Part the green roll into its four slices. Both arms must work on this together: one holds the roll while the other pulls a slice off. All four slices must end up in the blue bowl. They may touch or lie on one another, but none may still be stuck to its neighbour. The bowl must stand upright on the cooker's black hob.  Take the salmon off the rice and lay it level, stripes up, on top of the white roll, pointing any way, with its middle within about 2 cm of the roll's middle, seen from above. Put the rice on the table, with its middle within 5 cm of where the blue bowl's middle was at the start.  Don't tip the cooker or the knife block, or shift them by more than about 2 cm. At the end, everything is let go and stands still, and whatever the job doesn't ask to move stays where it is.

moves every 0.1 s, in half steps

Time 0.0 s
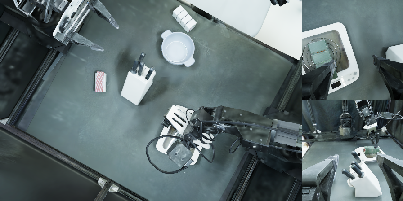C585 R476631302585504448448500415064 L517668241459589482423477560063

R512508505506496506500 L504498498504500495500
R524516510511492512500 L510496497508498489500
R544524519519486522490 L514490492514496483500
R558522523521484527490 L512482489519494481500
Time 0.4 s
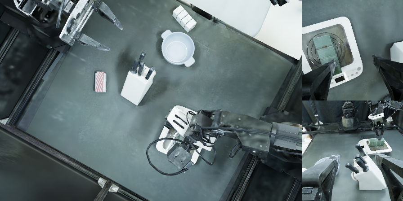C585 R479636303586514451450503413060 L520669241466593485422480559063

R565526529522482532488 L516482487523492476500
R565528529524482532493 L520484487528492471500
R568528529524484532489 L522492486530492471500
R568530529523486535492 L523500488530492471500
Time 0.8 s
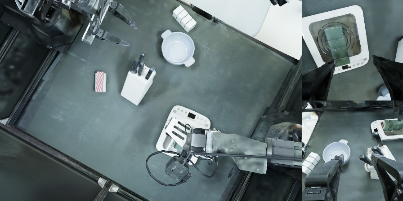C585 R489643308584539463458506410046 L525668238483599499417487554063

R568528529522486536488 L521506489530492471495
R568528529521488534492 L519508492530492471495
R568528529519490535489 L514510492526492472495
R569528531517490536492 L511510494523494476500
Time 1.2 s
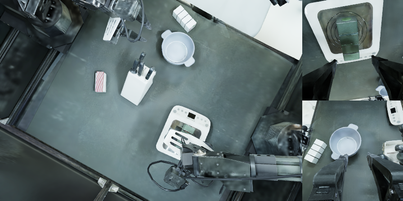C585 R501653314572566477461510408030 L531671236505598517412496548057

R569528531515490537488 L507508496519496481500
R570526528515492537492 L503504496515496485500
R568528529514492538495 L496498497510498493500
R568528529514494538500 L493494499
